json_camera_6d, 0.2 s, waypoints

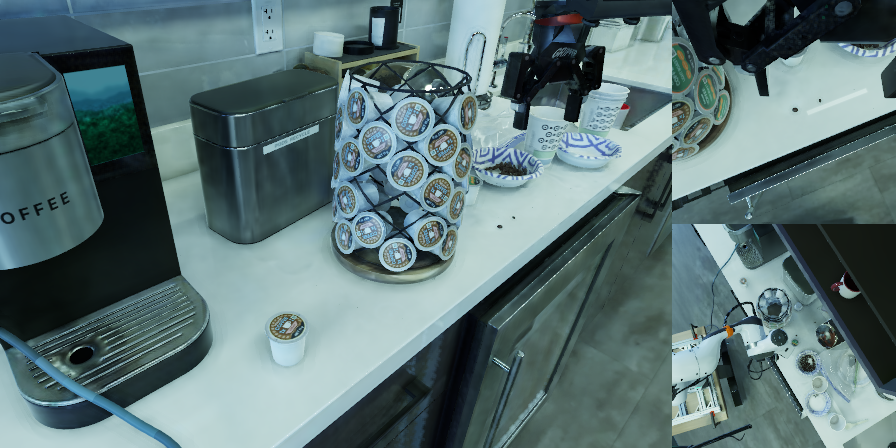R 305 -143 662, 4 90 44, 94 -18 29, 88. Camera 426, 2 -84 -54
{"arm": {"position": [0.305, -0.143, 0.662], "rotation": [-0.342, -0.406, 0.847, 0.939, -0.183, 0.291], "gripper": 0.088}}

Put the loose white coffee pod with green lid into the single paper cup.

{"arm": {"position": [0.287, -0.149, 0.727], "rotation": [-0.369, -0.417, 0.831, 0.929, -0.201, 0.312], "gripper": 0.088}}
